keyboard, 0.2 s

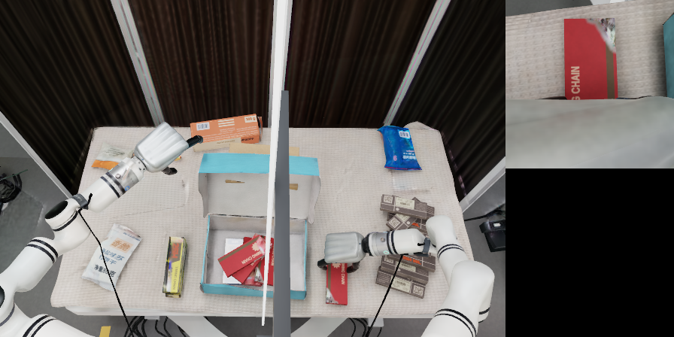R 225 1186 347, -2 90 -44, -99 4 13, 51, tips -19 86 125, -34 128 144, -31 76 88, -43 78 70, -59 76 60. L -169 890 539, 42 87 25, 67 -49 56, 85, tips 2 73 138, 15 144 149, 19 75 87, 34 77 76, 49 78 63. Camera 1200, -1 87 49, 100 1 0

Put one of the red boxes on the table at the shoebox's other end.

R> x19 L> z4
